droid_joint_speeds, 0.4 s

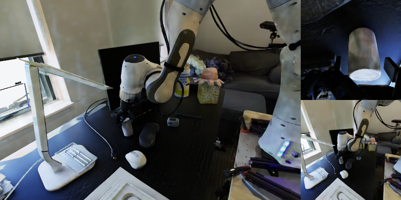R joints 17 32 -2 -120 -33 166 60, 615 173 62, 30 -7 -95, 21 98 0, 72. Camera 165 633 482, 50 -76 -43, -85 -53 -4

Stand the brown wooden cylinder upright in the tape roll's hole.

[-0.04, 0.00, 0.03, 0.00, 0.02, 0.00, -0.04, 0.92]
